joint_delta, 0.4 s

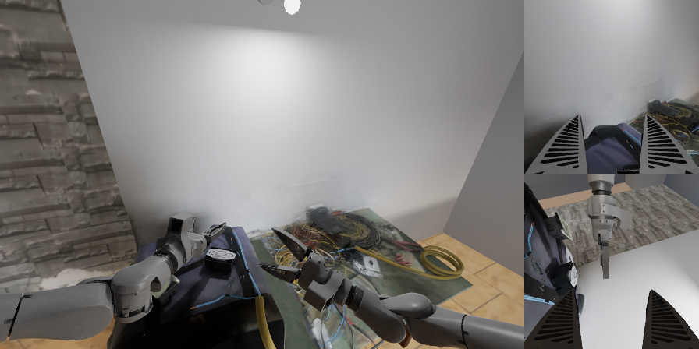R joints -44 -55 -69 -86 -36 31 -41, 384 -1 500, 52 84 16, 16 -28 95, 118. L joints 29 79 86 -125 -62 -17 40, 491 206 510, 95 -20 -24, -22 -97 -5, 101. Base. Camera -111 24 969, 91 0 -41, 0 -100 1

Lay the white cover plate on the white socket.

R500500500500500500500502 L319562427549393891234499 B500500500
